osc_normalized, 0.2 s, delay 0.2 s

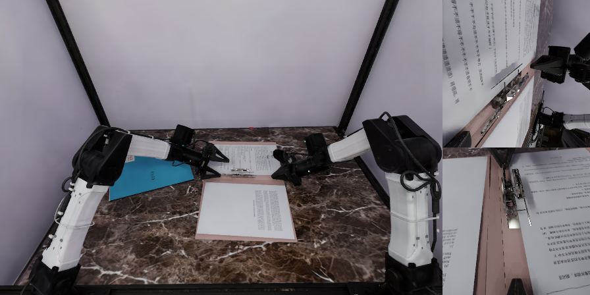R 410 -188 14, 15 83 -54, 98 -19 -2, 0. L 426 15 49, -5 -91 -40, 1 -40 91, 80. Camera -185 2 657, 77 1 -64, 0 -100 -2

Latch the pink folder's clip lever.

[0.000, 0.000, 0.000, 0.000, 0.000, 0.000, 1.00, -0.002, -0.046, 0.004, 0.000, 0.000, 0.000, -0.66]
